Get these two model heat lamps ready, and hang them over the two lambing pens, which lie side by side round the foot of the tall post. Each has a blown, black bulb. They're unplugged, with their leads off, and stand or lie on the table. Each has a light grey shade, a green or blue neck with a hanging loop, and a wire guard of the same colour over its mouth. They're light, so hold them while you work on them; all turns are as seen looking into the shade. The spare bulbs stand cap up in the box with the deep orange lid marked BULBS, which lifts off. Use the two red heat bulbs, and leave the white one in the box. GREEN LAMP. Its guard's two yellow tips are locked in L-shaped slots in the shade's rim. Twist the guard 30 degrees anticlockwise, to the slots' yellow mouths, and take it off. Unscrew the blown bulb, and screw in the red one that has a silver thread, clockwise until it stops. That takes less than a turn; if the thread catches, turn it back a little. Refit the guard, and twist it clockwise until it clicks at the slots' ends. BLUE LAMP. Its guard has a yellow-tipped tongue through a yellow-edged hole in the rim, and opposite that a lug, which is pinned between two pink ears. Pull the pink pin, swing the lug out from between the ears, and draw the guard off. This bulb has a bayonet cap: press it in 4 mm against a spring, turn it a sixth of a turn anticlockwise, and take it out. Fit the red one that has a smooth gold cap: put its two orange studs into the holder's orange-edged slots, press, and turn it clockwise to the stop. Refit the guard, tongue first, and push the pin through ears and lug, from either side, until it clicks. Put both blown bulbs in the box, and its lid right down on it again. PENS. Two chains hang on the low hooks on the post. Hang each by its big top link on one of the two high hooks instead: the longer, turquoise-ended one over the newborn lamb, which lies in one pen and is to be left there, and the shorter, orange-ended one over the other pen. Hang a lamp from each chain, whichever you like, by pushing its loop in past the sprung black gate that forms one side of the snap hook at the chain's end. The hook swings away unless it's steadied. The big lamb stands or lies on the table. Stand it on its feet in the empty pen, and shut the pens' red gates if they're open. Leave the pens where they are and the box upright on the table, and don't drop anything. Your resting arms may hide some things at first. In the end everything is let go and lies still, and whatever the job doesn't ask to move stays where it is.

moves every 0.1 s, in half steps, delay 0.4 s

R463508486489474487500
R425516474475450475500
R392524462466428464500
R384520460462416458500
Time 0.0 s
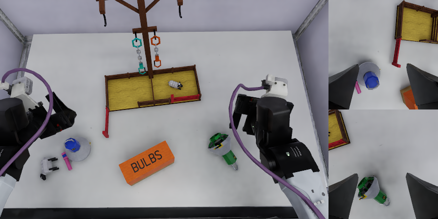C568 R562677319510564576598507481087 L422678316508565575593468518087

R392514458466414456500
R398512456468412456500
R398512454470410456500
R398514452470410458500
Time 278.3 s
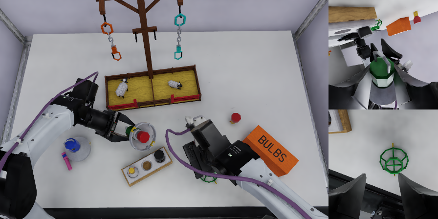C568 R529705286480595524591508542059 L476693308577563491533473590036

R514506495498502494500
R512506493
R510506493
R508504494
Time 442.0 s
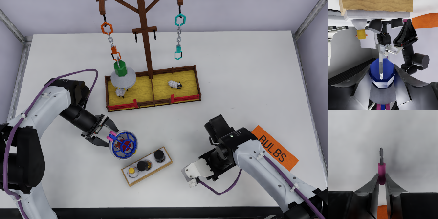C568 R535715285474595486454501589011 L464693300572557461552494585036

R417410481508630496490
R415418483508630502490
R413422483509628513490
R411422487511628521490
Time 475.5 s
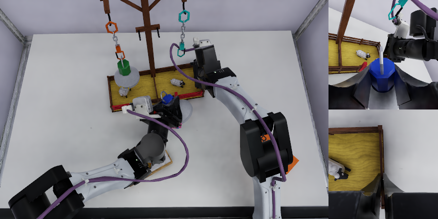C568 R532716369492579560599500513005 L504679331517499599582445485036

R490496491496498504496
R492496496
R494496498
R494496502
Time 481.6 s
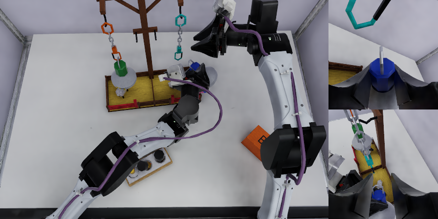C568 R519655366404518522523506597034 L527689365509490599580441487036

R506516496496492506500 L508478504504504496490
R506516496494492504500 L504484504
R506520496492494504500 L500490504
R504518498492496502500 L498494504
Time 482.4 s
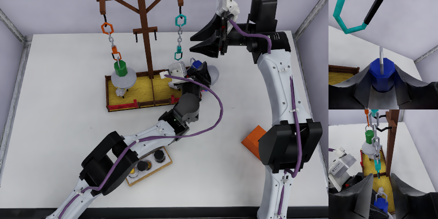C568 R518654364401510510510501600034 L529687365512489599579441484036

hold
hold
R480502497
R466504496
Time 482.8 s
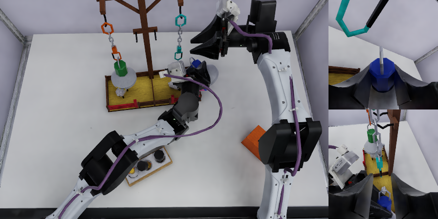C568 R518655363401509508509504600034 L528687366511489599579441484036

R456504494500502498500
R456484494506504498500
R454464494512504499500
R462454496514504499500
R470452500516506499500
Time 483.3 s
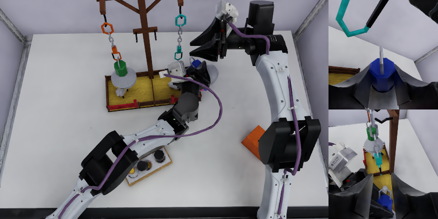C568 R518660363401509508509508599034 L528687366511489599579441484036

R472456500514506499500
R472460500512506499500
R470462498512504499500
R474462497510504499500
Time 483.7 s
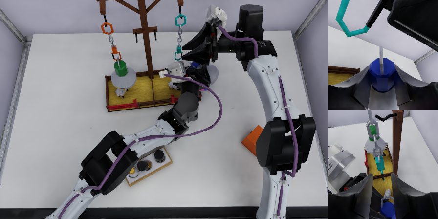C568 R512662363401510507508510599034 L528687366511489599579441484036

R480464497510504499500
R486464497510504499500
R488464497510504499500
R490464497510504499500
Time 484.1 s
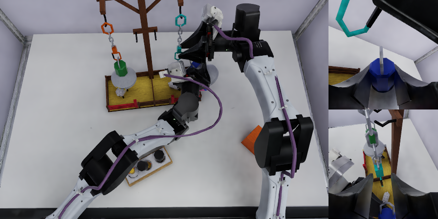C568 R509661363401510508509508599034 L528687366511489599579441484036

R488464497510504499500
R490464497510504501500
R492466496510502501500
R498478498506502500500
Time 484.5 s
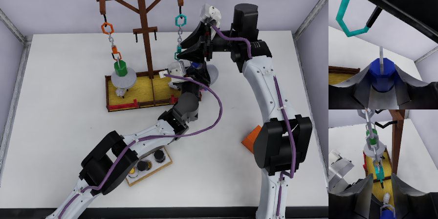C568 R509661363401510508509508599034 L528687366511489599579441484036

hold
R502516502
R502522504494500500500
R502520502
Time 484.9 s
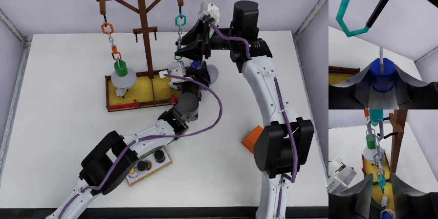C568 R507656363401509510510503599034 L528687366511489599579441484036

R502518502
R502516504
R500514504
R502514504
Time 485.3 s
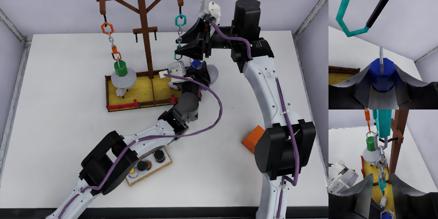C568 R507654363401509511511502599034 L528687366511489599579441484036

R502514504
R500512502
R500512502
R500508502
R502506500
hold
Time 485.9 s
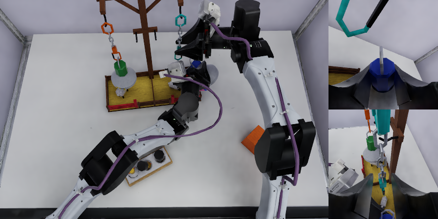C568 R507655363401510510511503599034 L528687366511489599579441484036

hold
hold
hold
hold
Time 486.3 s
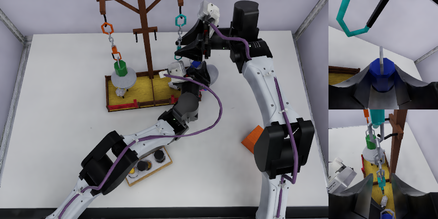C568 R507657363401510510511504599034 L528687366511489599579441484036

R500496498500500500466
R498496500500500500466
R500496500500500500479
R500496500500500500487
R500496500500500500487
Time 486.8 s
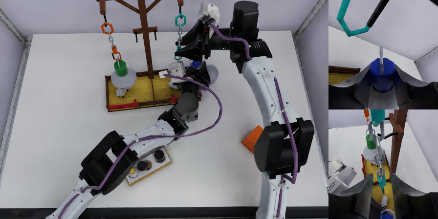C568 R507657363401510510510504599027 L528687366511489599579441485036

R500496500500500500487
hold
hold
hold
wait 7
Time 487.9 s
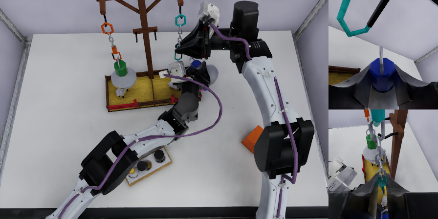C568 R507657363401510510510504599014 L528687366511489599579441485036

hold
hold
hold
R500510500 L494486498
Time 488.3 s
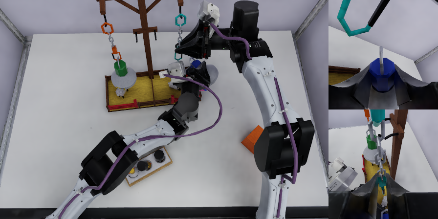C568 R507656363401510510510505599014 L528687366511489599579441485036

R498518500 L488476495
R500518500 L484464495
R500518500 L484448495
R500516500 L484438497
R500514500 L488452499
R500516500 L488466501
R500516500 L488478503
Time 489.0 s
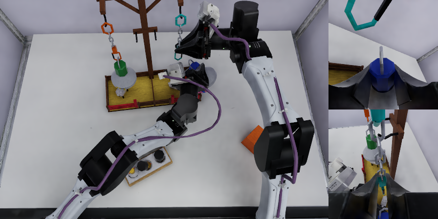C568 R507657363401510510510504599014 L527688365512491599580442485036

R500514498 L486482503
R500514498 L486476503
R502514498494502498490 L486472503
R502514498492504498490 L490474503
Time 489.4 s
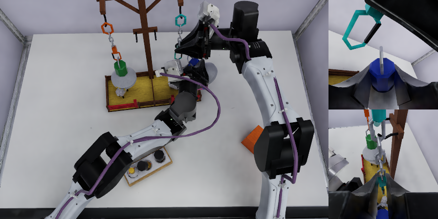C568 R507657363401509510510503599014 L526681364511488599579440484036

R502514498492504498490 L492480504
R502514498492504498490 L494488506
R502512500492504498490 L496494506
R502512500492504498490 L496492506
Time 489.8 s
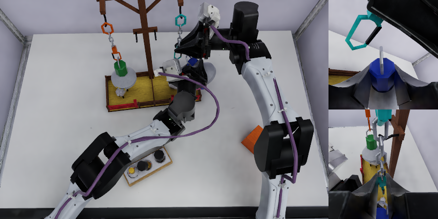C568 R507657363401508509509500600014 L524680364511489599579441485036

R502514500492504498490 L496492506
R502514500492504498490 L496492504
R502512502492504498490 L498490502
R502512502492504498490 L502490500
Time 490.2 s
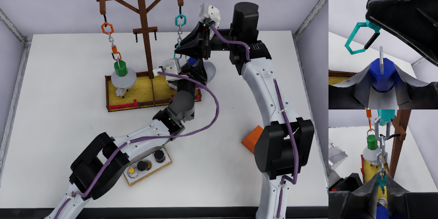C568 R507657362401508508508500600014 L524679364511489599579440485036

R502512502492504498490 L504496498
R502512504494504498490 L504502498
R502510504494502498490 L502502498
R502510504494502498490 L502502498
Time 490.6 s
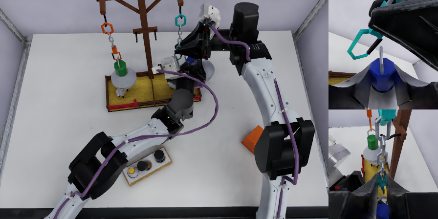C568 R507657362401508508508500600014 L523678365511489599580441485036

R502510504494502498490
R500512504
R500512504
R500510504
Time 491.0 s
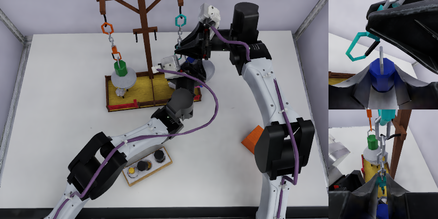C568 R507657362401508508508501600014 L523678365511489599579441485036

R512510509496506498490 L498502502
R521510513496508498490 L496502504
R519512513496506498490 L496502504
R521512513496508498490 L494502506
R525512515496508498490 L489502509
R521512513496508498490 L489502509
R523512513496508498490 L487502509500498500490
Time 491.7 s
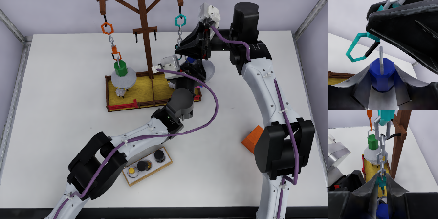C568 R507657362401508509509501600014 L523678365511489599579441484036

R525512515496508498490 L485502511
R525512515496508498490 L483502511
R525512515496508498490 L483502511
R523512513496508498490 L481504511498494500490
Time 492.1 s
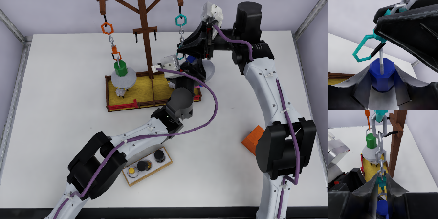C568 R509657363401508510510501599014 L523678365512489599579441484036

R521512513496508498490 L479504511498492500490
R521512513496508498490 L479502511498492500490
R521512513496508498490 L479506511500492500490
R521512513496508498490 L481508511500494500490
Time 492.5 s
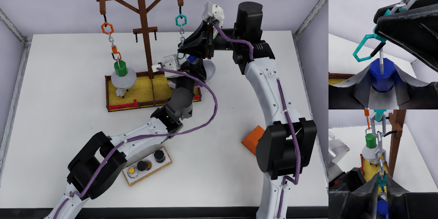C568 R509657363401508510510501599014 L524678365514489598579441483036

R521512513496508498490 L483512509
R521512513496508498490 L483514509500494500490
R521512513496508498490 L483514509500494498490
R521512513496508498490 L483512509500494498490
R521512513496508498490 L483512509500494498490
R521512513496508498490 L483512509500494498490
R521512513496508498490 L483510511500494498490
R521512513496508498490 L483510511500494498490
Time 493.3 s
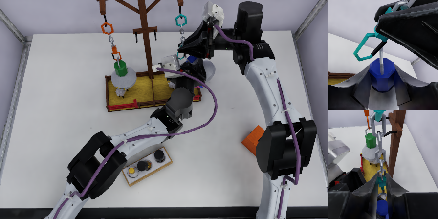C568 R509657363401508510510501599014 L524678365514490598579441483036

R521512513496508498490 L483508509500494498490
R521512513496508498490 L485508509500494498490
R521512513496508498490 L490508507
R521512513496506498490 L494506504
R521512511496506498490 L496506504
R521512511496506498490 L498506502
R521512511494506498490 L498506502
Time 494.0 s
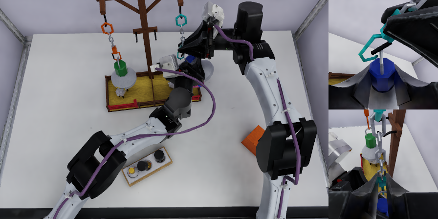C568 R509657363401508510511501599014 L523679365513489599579441483036

R521512511494506498490 L500508502
R521512511494506498490 L500508502
R521512511494506498490 L502508502
R521512511494506498490 L502506502
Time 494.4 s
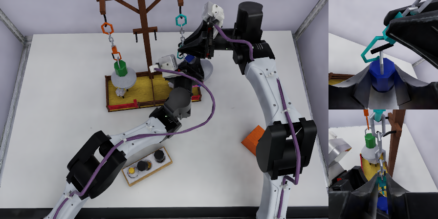C568 R509657363401508511511501599014 L522678366512489599579441484036

R521512511496506498490
R521512511496506498490 L506498498
R521512511496506498490 L512494495
R521512513496506498490 L517494491
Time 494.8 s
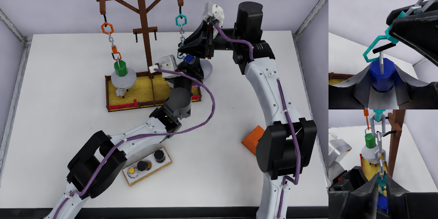C568 R509657363401508511511501599014 L521679366510489599579441485036

R521512513496508498490 L521492489502508500490
R517512513496506498490 L521494489502508502490
R517512513496506498490 L519494491502508502490
R517512513496506498490 L514496493500506502490
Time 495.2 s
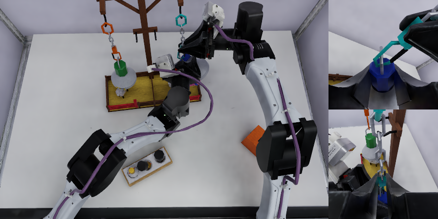C568 R510657363401508510511502599014 L519680368507490599580441488036

R517512513496506498490 L514496495
R517512513496506498490 L512498495
R517512513496506498490 L510498495
R517512511496506498490 L506498496
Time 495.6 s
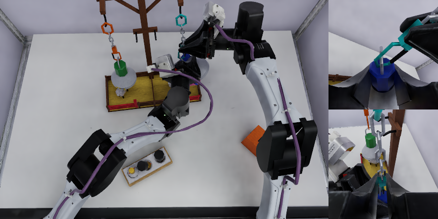C568 R510657363401508511511502599014 L519680368508489599579440488036

R515512511496506498490
R515512511496506498490
R515514511496506498490 L498498502
R515512511496506498490 L496498502
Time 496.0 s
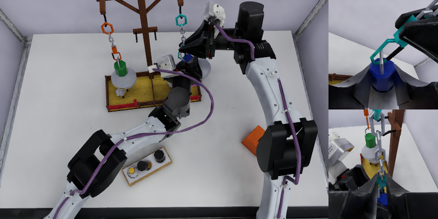C568 R510657363401508511511502599014 L521680367510489599579440486036

R515512511496506498490 L496496502
R515512511496506498490 L496498502
R506512506496504498490 L490500497502500502490
R496512502496502498490 L484504495502500504490
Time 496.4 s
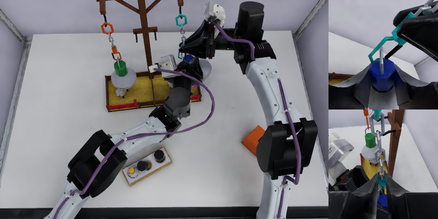C568 R510657363401508511511502599014 L521680367510490599579441486036

R490512499 L478508491502500508490
R484512497496500498490 L475512487501500510490
R482514497496498498490 L471506484503500510490
R478514497 L469492484506500508490
R484512499 L473490489506500506490
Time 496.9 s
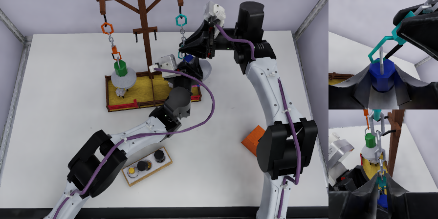C568 R510657363401508511511502599014 L521681366511490599580442486036

R488512501 L478488493
R492512504 L482496497505500518490
R494512504 L482502497506498534490
R494512504 L482500497506498532490
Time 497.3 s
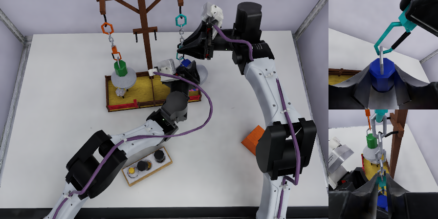C568 R508657362401508509510502600014 L519684364512491599583446485036

R494512504 L484500497505498522490
R494512504 L488498497503500512490
R494512504 L488498497504500506490
R494512504 L490498497
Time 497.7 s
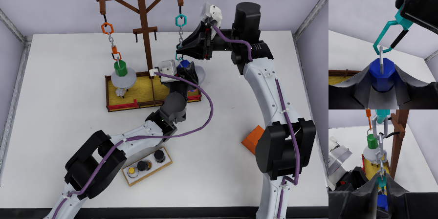C568 R508657362401508509509502600014 L518684364512491599587454485036

R494512504 L490498497
R494512504 L490498497
R494512504 L492498500
R494512504 L494496500
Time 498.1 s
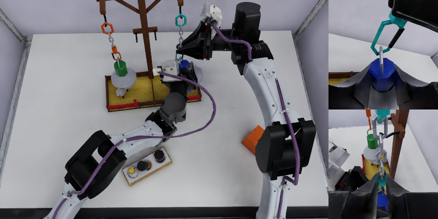C568 R508657362401508509509502600014 L517685364512490599590460485036

R494512504 L496496500
R496512504 L496496500
R496512504 L498496500
R496512504 L498496500
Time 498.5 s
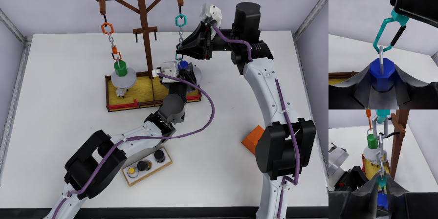C568 R508657362401508509509502600014 L516685364513489599591461484036

R496512504 L498496500
R496512504 L498496502
R496510504 L498496502
R496512504
R496512504
R496512504
R496506504
R496500504
R496500504498502498527
R496500504498502498527
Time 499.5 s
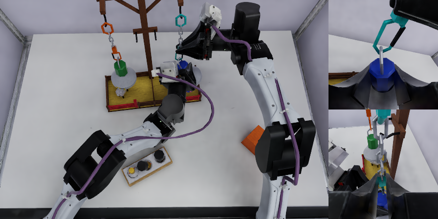C568 R508657362401508509509502600014 L516685364513489599591461484036

R496498504500500498524
R494486502508496502500
R492478502512494503500
R492472502514494503500
R494470502514494503500
R524474497512496503500 L498498502502500508490
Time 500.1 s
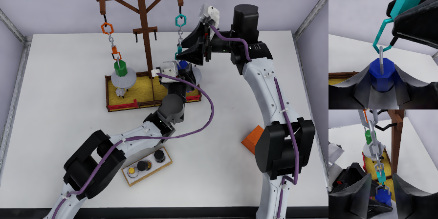C568 R508660363401512512513509599039 L516685364513490599591461484036

R548482493508496502500 L494498502501498514490
R561490491 L492498502503498518490
R569488492 L492498502503500520490
R565484491 L494500502503500520490
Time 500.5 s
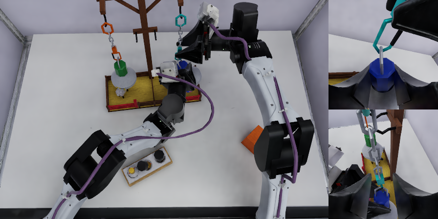C568 R508659363401511512513507599039 L516685364513490599591461484036

R553488489 L496502502503500518490
R543494486 L498506500503502518490
R537500488 L500506498501502516490
R533506490494498502500 L500506498501502512490
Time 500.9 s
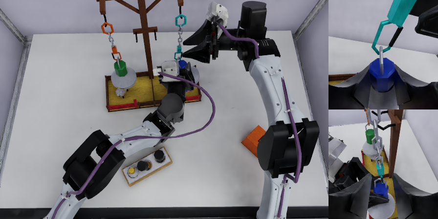C568 R514657363401510511511504599039 L515684364512490599593467485036

R525508491494500504500 L498506498503502518490
R518508493494500504500 L496508500503502526490
R512506493494500504500 L494508500504502532490
R512494493 L492508500504502536490
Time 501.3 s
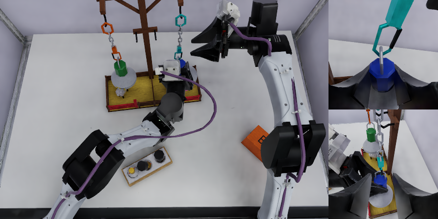C568 R519655362401510511511501599039 L513684365512490599595474486036

R512490493 L492508498506504538490
R512492493 L492510498506504540490
R512492493 L496510496504504530490
R508490492 L500508496503504520490
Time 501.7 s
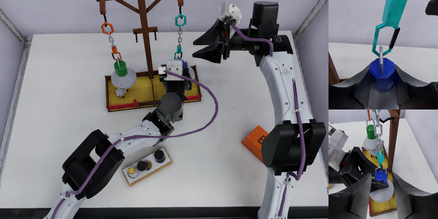C568 R520657362401511510511503599039 L512685365512490599598483486036

R504486494 L502508496503504512490
R500484494 L504506496502504508490
R498482494 L504506496502504504490
R498484496 L504506494502504504490
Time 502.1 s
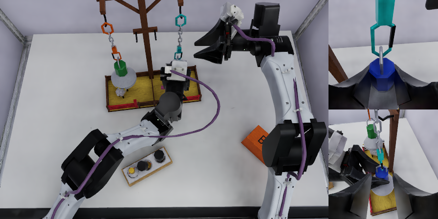C568 R521658362401510510511505599039 L510685365513490599599498486036

R498488496 L504506496
R498496500 L502506496
hold
R500506502
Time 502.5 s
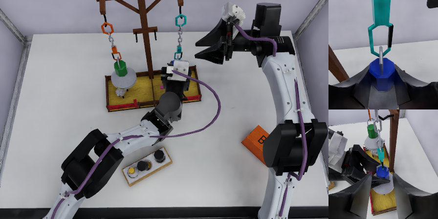C568 R522657362401509510511506599039 L510685365514490599599501486036

R498506502
R498506502
R500506502
R500504502
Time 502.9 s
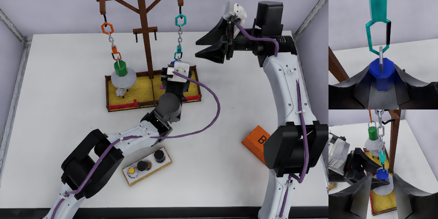C568 R522655361401509510511504599039 L511686365516490598599503485036

R500506502
R500504502
R500504502
R500504502
R500504502
R500504502
R500504502
R500504502
R500504502
R500504502
R500504502
R500504502 L500506500
R500504502 L500508500
R500504502 L500508500500500500537
R502504502 L500508500500500500537
R502504502 L500508500500500500535
L500514500
L502518500
